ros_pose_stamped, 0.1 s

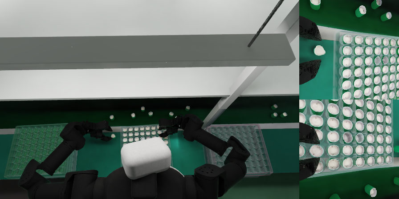R 355 -98 43, -2 50 -86, 100 4 0, 30. L 339 233 73, 2 -50 -87, -100 -5 0, 42. Camera 21 -14 1334, 41 -1 -91, -2 -100 0
right_pose: {position: {x: 0.3550, y: -0.0983, z: 0.0425}, orientation: {x: -0.670, y: -0.695, z: -0.182, w: 0.186}}
right_gripper: {position: 0.0297}
left_pose: {position: {x: 0.3390, y: 0.2331, z: 0.0727}, orientation: {x: 0.701, y: -0.664, z: 0.187, w: 0.180}}
left_gripper: {position: 0.0425}

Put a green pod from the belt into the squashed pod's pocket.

right_pose: {position: {x: 0.3547, y: -0.0976, z: 0.0383}, orientation: {x: -0.670, y: -0.695, z: -0.182, w: 0.187}}
right_gripper: {position: 0.0178}
left_pose: {position: {x: 0.3390, y: 0.2341, z: 0.0780}, orientation: {x: 0.701, y: -0.664, z: 0.186, w: 0.180}}
left_gripper: {position: 0.0432}
